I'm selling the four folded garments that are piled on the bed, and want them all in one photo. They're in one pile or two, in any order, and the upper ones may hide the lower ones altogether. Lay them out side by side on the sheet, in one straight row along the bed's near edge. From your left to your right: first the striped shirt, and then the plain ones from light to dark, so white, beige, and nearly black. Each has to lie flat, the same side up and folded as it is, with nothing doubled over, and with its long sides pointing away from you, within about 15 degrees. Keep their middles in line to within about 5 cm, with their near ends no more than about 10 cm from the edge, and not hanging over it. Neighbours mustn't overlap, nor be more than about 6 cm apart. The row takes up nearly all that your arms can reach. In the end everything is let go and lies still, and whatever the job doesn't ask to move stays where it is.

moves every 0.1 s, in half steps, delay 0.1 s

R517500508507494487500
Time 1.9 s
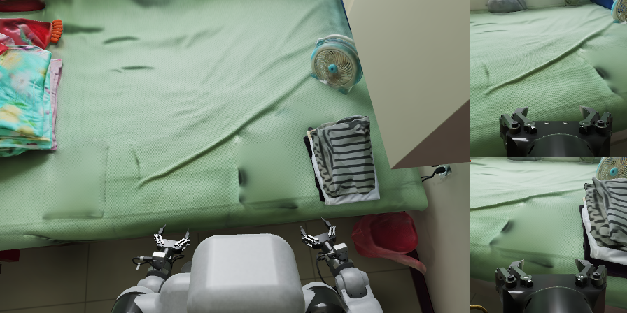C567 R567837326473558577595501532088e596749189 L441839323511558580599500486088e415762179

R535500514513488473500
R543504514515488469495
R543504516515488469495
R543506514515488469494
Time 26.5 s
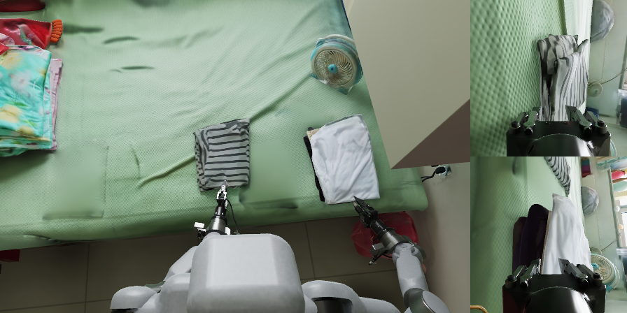C567 R617854353460539583496409541028e619755241 L485870375512534593496406534039e426798245

R496498504500498500484 L502508498500500500492
R498498502500500502478 L502508498500500500488
R498498502500500502478 L502506498500500498491
R500500500500500500478e507490511 L502504498500500498473e493498509
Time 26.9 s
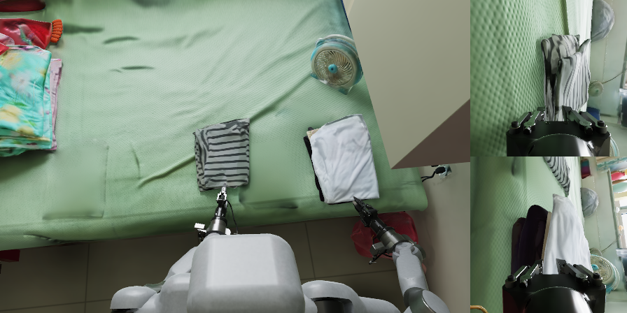C567 R617854353459539583496409541022e619755241 L484872375512534593497406534026e426798246

Re507490511 L504502500500500500475e493498511
L504500500500502502476
L502500500500500500477
L502500498498500500477
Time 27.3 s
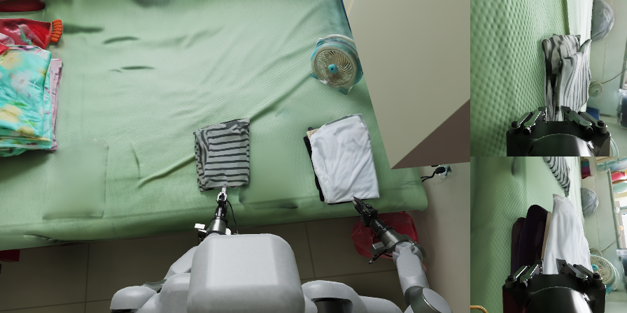C567 R617854353459539583496409541022e620754242 L485872375512533594497406534024e426798247

R500486500498500500490
R500472500494500499490
R500466500494500499490 L500472498508500501490
R496470502496500500490 L500450500514500501490
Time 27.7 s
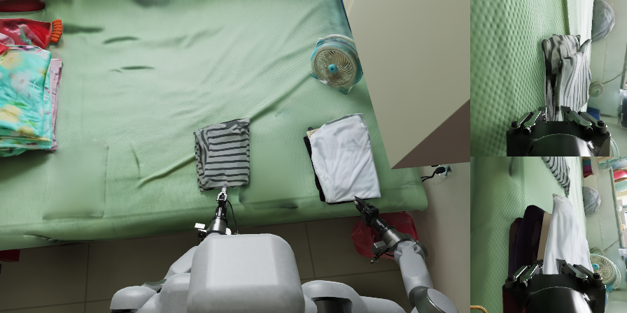C567 R617851353460541582496410543022e622750241 L485871375512533594497406534024e425798247

R494478499496498500490 L502446500514500499490
R496486500 L502464502508500499490
R498496500e507484511 L502470502506500501490
Re505488511 L500468502508500501490
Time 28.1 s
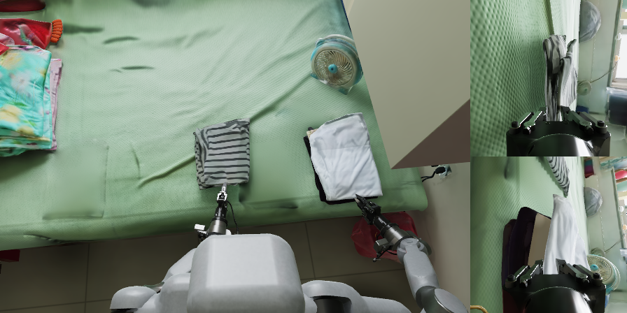C567 R617847353459543581495411545021e625744241 L485864375512526596497404527022e424797245

L502468502508500501490
L500472502506500501490
L502474502
L502476502506500501490
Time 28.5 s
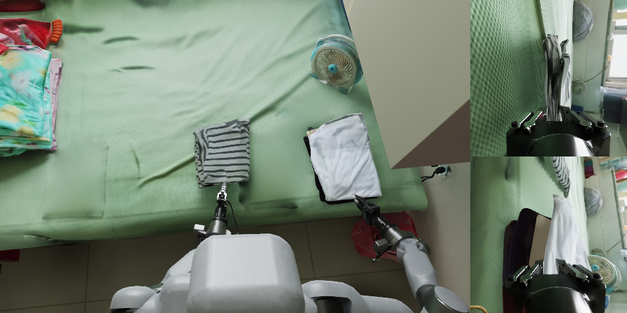C567 R616847353459543580495411545021e625743242 L485859374512523597498403523021e423797244

L502476502506500501490
L500478502506500501490
L502478502
Re503490508 L502484502
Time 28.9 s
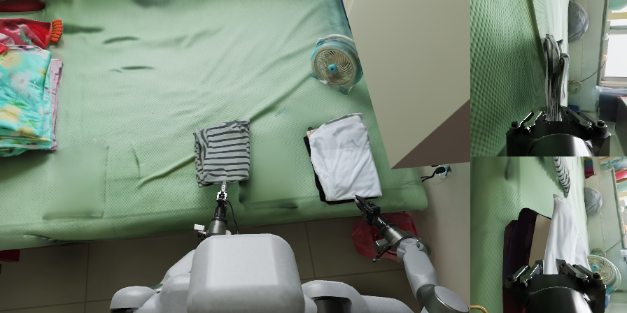C567 R617847353459543580495411545021e625743243 L485856374512520597498402521021e422797243

Re503492508 L502488504
L500492504
L500492502
L500492502
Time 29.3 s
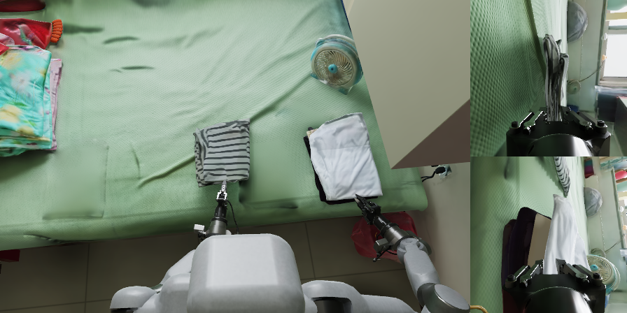C567 R617847353459543581495411545021e626742243 L485855374512520597498402520020e422797243

L500494504
L500496502
L500496502
L500496502
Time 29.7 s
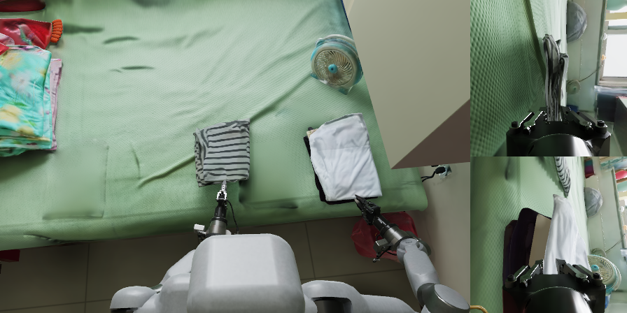C567 R617847353459543580495411545021e626742243 L485855374512520597498402520020e421797243

hold
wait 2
R478496500 L477498494
R454492499 L453498485
R434494497 L438500477
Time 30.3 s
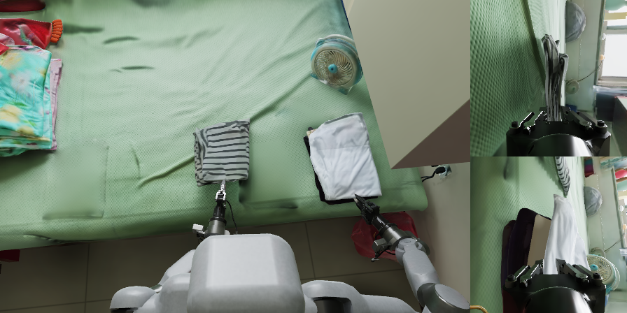C567 R615846353460543581495411545021e626741243 L482854374512519597498402519020e420796242

R430496497 L440500478
R456496497 L465500486
R462496496 L469500489e491494475
R466496496 L469500485e489494473
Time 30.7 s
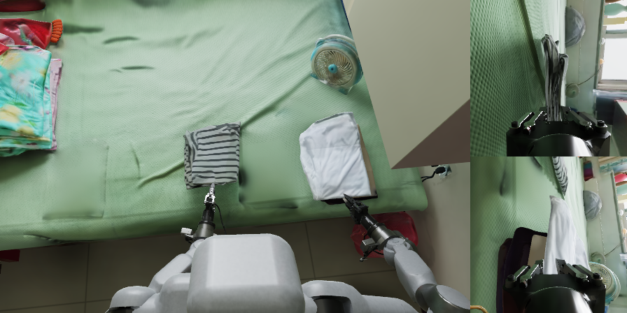C567 R604845353459543581495411545020e627738243 L472853371512519597499402519020e412794238

R458496498 L459504484
R474498497 L475504491
R488500497 L483502492
R500502498 L483502492
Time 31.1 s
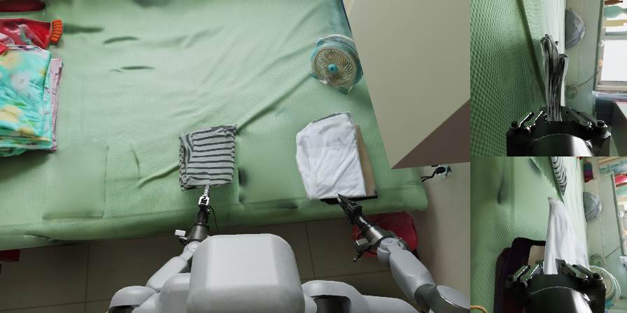C567 R599845353459543581495411545020e627737242 L467853369512519597499402519020e410792234

L481502492
L483502492
L485502492
L485502492
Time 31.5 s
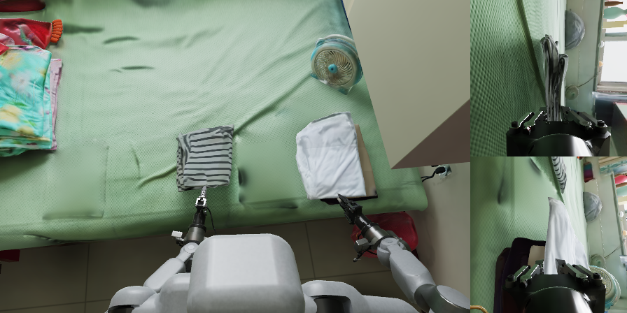C567 R599845353459543581495411545020e627737242 L464853368512519597499402519020e408791233

L484502494e499498486
L488502495e503500486
L494504497
L500504498
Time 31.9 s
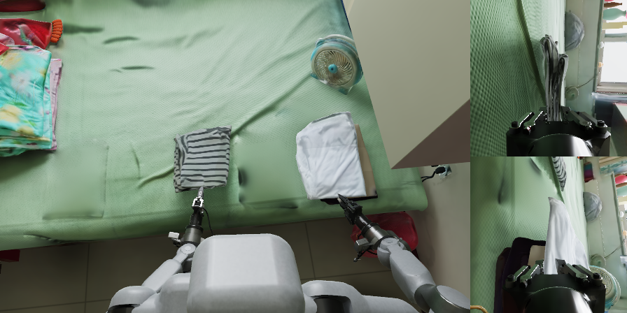C567 R599845353459543581495411545020e627737242 L461853367512519597499402519020e407791231

L502504498
L502504498
L502504498
L500504498
L500504498
L500504498
L500502498
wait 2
R472500501 L471506489
R445498502 L444508480
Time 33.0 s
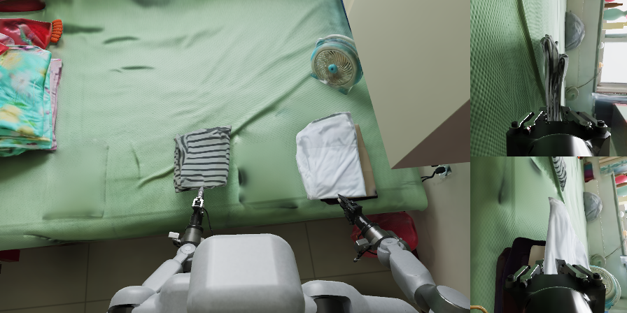C567 R598845353460543581495411545020e627737242 L461853366512519597498402520020e407790231

R435494503 L432508481500498502490
R434496501 L431504485502496500490
R434498501500498502493 L429504483
R434498499500496502493 L433504483
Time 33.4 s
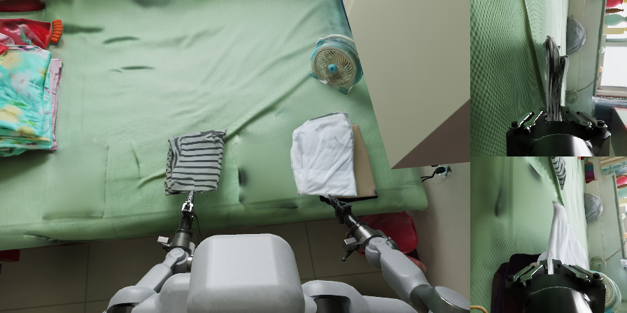C567 R587845354460543581495411545008e627738242 L449855362511519597497402520020e402787227

R436498501500496502493 L431504485500496502490e484484476
R431496503 L429504483e487484474
R435494503 L431504483
R436494501 L429506483
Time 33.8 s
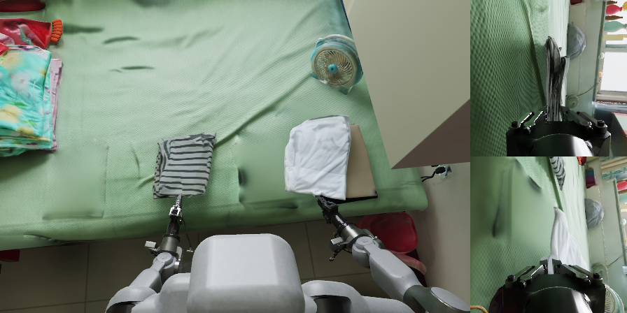C567 R575845354458543580494411545008e626741241 L437856358510519598497402520020e398784223

R431496503500496500493 L427506482502496502490
R434498501 L431504483
R437498504e487530491 L433504483
R435502503e483536490 L427504482
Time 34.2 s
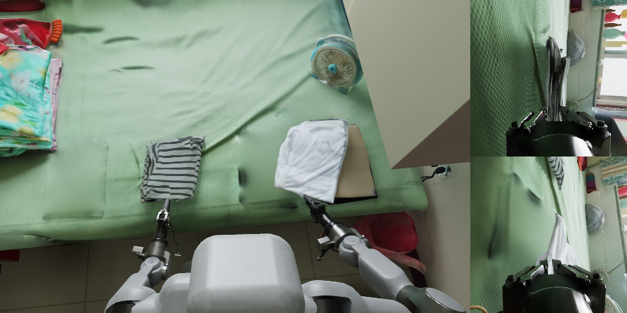C567 R563845354457544579493411545007e624745241 L424858355509519598496402519020e394781220

R439500504502498502494 L429506485500496502490e491488485
R439502502 L431508483e496490483
R435504503500498500494 L430510479
R438504502500496502495 L432512479500496502490
